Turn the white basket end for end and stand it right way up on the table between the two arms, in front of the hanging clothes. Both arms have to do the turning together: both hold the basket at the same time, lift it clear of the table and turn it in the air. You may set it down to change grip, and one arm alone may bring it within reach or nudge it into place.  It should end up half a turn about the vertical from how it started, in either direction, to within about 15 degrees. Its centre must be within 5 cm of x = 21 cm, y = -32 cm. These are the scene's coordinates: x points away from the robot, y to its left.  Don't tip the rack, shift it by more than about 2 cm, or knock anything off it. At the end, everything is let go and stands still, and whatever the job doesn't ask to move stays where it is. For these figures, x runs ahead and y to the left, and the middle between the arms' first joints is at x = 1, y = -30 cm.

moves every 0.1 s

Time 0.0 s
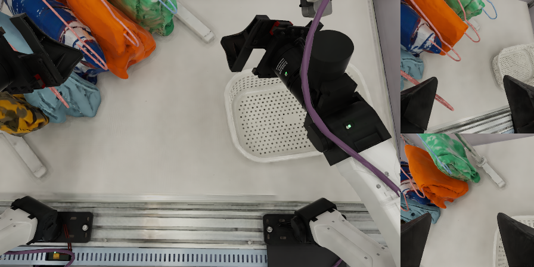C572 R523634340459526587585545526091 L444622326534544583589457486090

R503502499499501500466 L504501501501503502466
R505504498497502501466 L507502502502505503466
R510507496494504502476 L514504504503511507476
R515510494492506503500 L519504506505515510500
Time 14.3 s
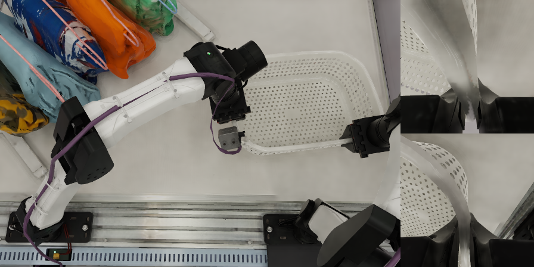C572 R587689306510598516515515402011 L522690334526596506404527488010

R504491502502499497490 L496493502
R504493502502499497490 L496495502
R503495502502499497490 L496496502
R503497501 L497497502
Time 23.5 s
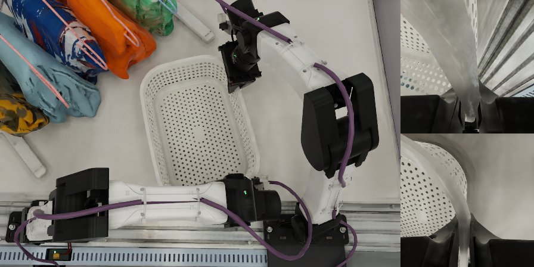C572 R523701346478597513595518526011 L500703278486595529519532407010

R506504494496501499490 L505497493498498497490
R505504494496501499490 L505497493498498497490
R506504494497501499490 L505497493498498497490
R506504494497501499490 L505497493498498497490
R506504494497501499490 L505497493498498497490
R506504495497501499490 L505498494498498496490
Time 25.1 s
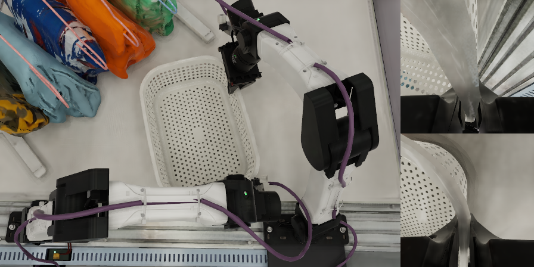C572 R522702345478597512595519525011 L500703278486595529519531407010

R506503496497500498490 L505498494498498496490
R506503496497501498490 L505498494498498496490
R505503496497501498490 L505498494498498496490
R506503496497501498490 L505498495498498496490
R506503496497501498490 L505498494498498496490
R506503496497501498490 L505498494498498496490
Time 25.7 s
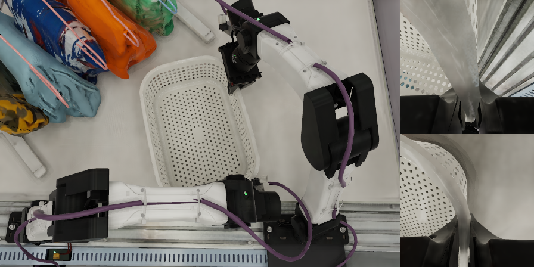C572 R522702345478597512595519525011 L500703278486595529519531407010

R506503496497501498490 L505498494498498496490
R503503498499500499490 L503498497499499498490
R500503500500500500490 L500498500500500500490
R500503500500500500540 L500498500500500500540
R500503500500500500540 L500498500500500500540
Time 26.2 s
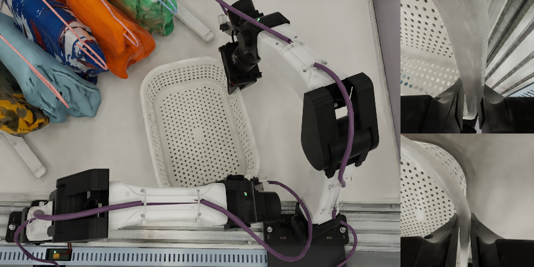C572 R524702346479597512595517525032 L499703277484594529522532408031

R499502500500500500540 L501498500499502500540
R492498496499499502508 L506499504499506499509
R488496494499499503500 L508500506498508498505
R489496495499499503500 L508500505498508498500
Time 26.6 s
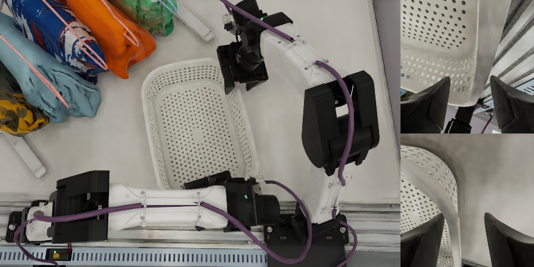C572 R526703347481597513596515524056 L498702276483594529525533409055

R490496495 L508500505498508499500
R491496496 L507500504499507499500
R500482493498500502500 L510485497498505497500
R509467491497502500500 L511473489497502496500
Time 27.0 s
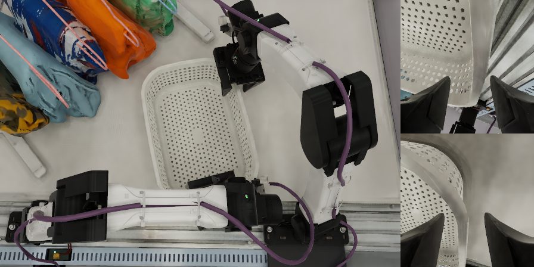C572 R524703345480597511595517526056 L501701277487595530522532408055

R514456489 L508461488497502497500
R514445491501501499500 L499457487497504501500
R514447489504501498500 L485463494496510505500
R515454485505501496500 L477469501496515507500
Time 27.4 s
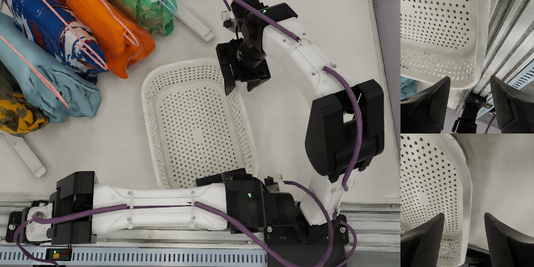C572 R525693342481598509595517525056 L505689276494595529519530407055

R515465480505501494500 L471474510495521507500
R515474477505501493500 L470474517495525506500
R515481473504500493500 L469479523495528506500
R514486470503501493500 L472484526496529505500
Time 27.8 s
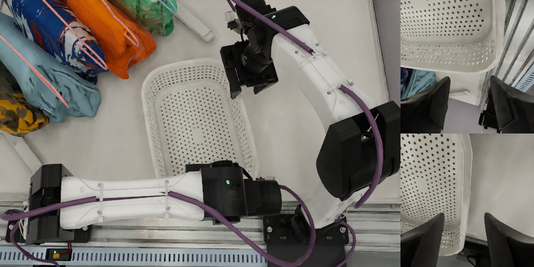C572 R528686336484598513595512527056 L498681281495596528498528404055

R514488472503501494500 L474491525496531505500
R514489473503502494500 L479496525496532504500
R514491474502502495500 L482499525496532503500
R513492474502503496500 L484501525497532503500
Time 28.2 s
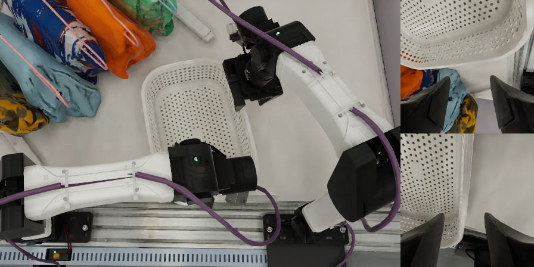C572 R530684328487598514595508529056 L490679290498596527471525408055

R513494473501503497500 L485504525497532503500
R513495472501503497500 L485505525497533502500
R512496473501503498500 L486508525497533502500
R512497473500503499500 L486509525497533502500
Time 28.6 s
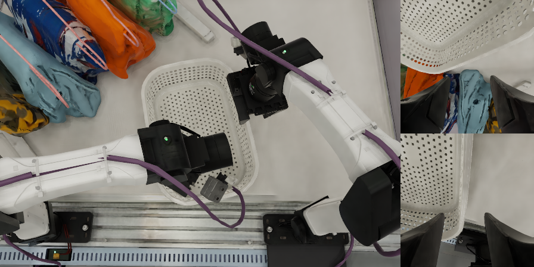C572 R532684319488598515596508528056 L484680299502597525446522419055

R512499473 L488510525497533502500
R511500473500503501500 L489512524497533502500
R510501472499503502500 L489514524497533502500
R509500472500503503500 L489514523497534502500
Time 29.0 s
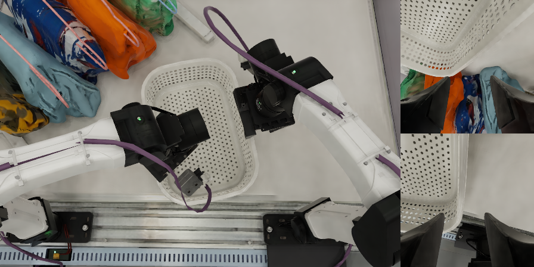C572 R535685311487598514596509527056 L478682309504597523426519436055

R507501475500503504500 L490514521497533502500
R505501477500503504500 L492513517497531501500
R503501482500502504500 L495512512497527500500
R502501486500502503500 L497511508497523500500
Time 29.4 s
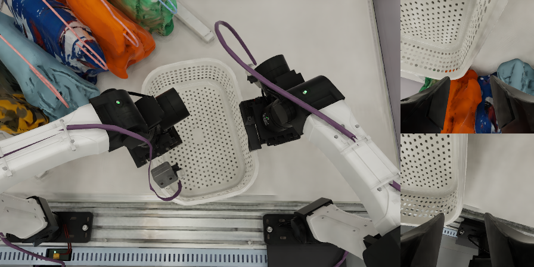C572 R536686304484598514596512526056 L474684316507598521412515455055

R502501488500502503500 L498509505497520499500
R502501490500502503500 L498509503497516499500
R501500492500502503500 L498509502496514499500
R501500494501502502500 L499508500496511499500
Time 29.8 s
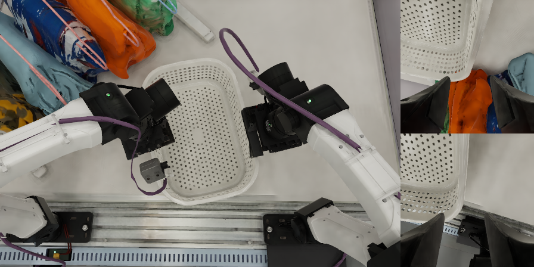C572 R537686301482597514596514525056 L472685319509598519407515467055

R501500495501502502500 L498509499496511499500
R502501494501502502500 L497509499496510499500
R501500495501502502500 L497509498496509499500
R501499497501502502500 L498508496497507499500
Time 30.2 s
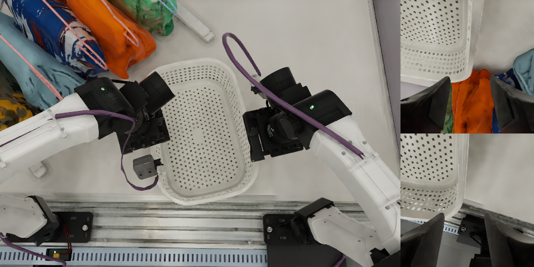C572 R537687299481597514596515525056 L471685321510598518404514474055

L500507494497505498500
L501507492497504498500
L501507493496503498500
L501507493496502498500
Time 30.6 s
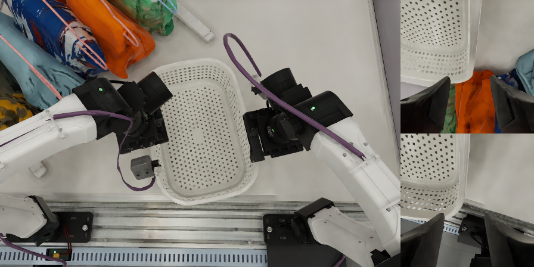C572 R537687299481597514596515525056 L471686321511598517404514477055

L500506494497501499500
L500504496
L500502498
hold
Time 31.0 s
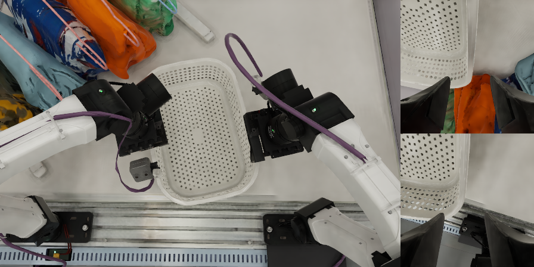C572 R537687299480597514596516524056 L471687319512598515404515478055

hold
hold
R497510499500502500500 L501510500500501500500
R494520497 L502520501500502500500
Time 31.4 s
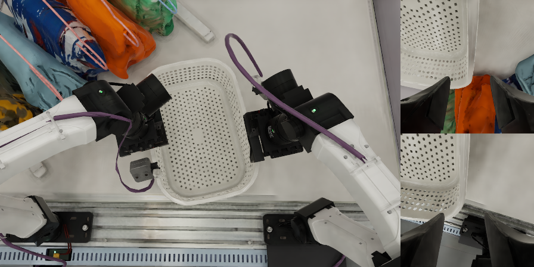C572 R537688298480597514596516523056 L471689319512598514404515478055

R491531498 L504532503
R489536503501501500500 L507537506
R489530509 L509533508
R490525511503501500500 L508530509
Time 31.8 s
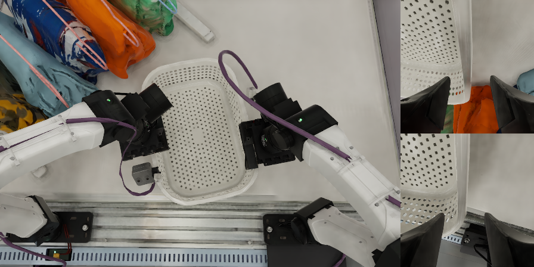C572 R535698297480597513596517521056 L472698319512598514403515479055

R492514511503501500460 L507519508500501500460
R494507508503500500460 L505511506500501500460
R497503505502500499460 L503508504500500501460
R499503503501499498483 L501507502499500501483
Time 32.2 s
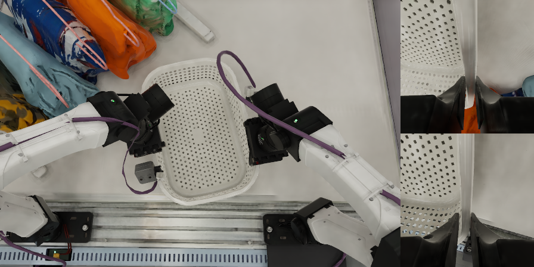C572 R534700299479597515596518520016 L473700321513598515403516481012

R500503501500498498485 L501507501499500501488
R499503501500498498485 L501507501499499501488
R499503501500498498485 L501507501499499501488
R500492501 L501496501
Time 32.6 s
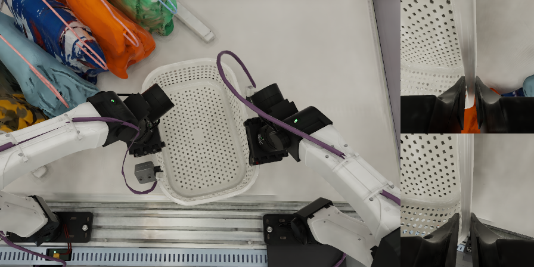C572 R534700299479597515596518519016 L473700321513598515403516481012

R500481501 L501485501
R499464501 L501469501
R499449501 L500453501
R498457502 L499459501
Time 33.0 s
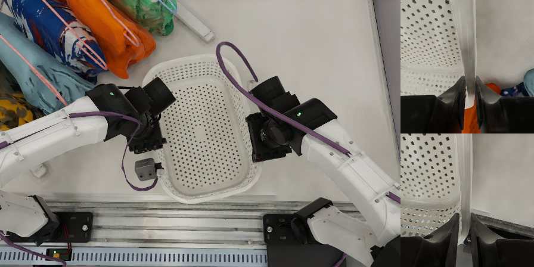C572 R535693300483597515597514518016 L474693321513598514403515481012

R496471500501497501490 L497472499
R495484499501497502490 L497484498
R495488499501497503490 L497488498
R495488500502497503490 L497487499
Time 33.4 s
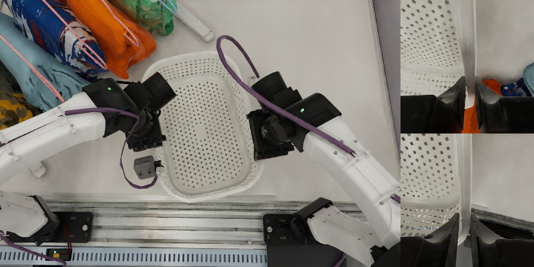C572 R535690299484598514597514518016 L474691321512598513403515481012

R495488500502497503490 L497487499
R495489501502497502490 L497488500
R496491501502497502490 L498491500
R496494501502497502490 L499494500
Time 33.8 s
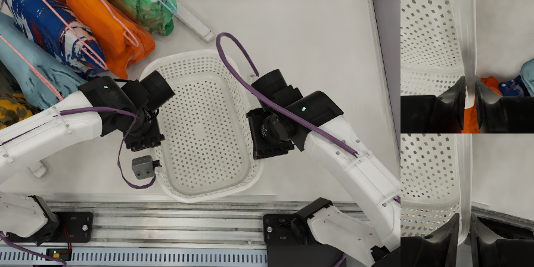C572 R534688299483597515597515519016 L473689321512598513403514480012

R498497501501498502490 L500497501
R498499501 L501499502
L501499503
L501499503
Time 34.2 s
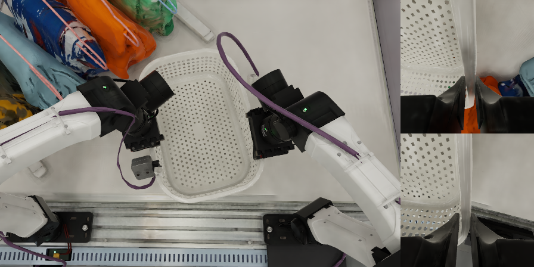C572 R534687299482597515597515519016 L473688320512598513403514480012

L501499503
L501500503
L501500503
L501500503
L501500502
L502500502
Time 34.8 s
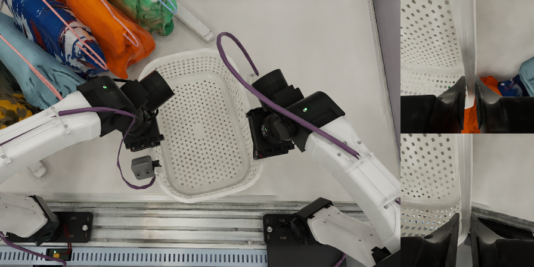C572 R534687299482597515597515520016 L473688320512598513403514479012

L502500502
L501500502
L501500503
L501500502
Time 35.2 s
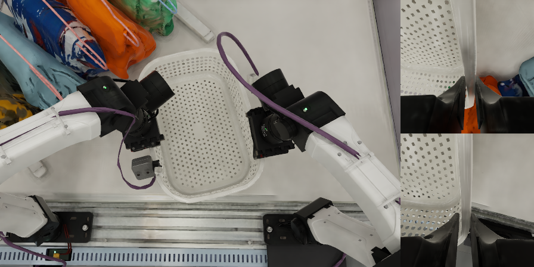C572 R534687300482597515597515520016 L473688320512598513403514479012

L502500502
L502500502
L501500502
L502500502
L502500501
L502500501
